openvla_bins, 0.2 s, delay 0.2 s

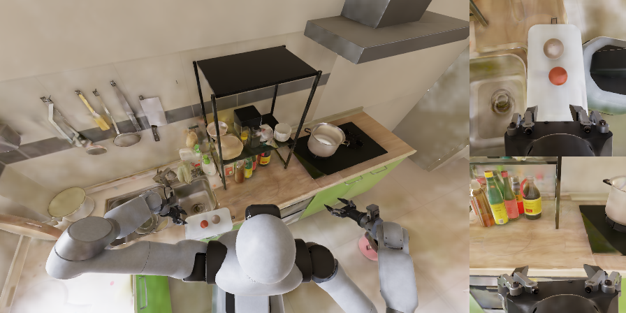R 522 245 994, -32 -22 92, 91 -33 24, 90. L -274 352 1041, 34 52 78, 26 75 -61, 54. Camera 1167, -1 -63 -78

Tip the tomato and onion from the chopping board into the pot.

128 128 128 128 128 128 255 123 129 127 128 128 128 155
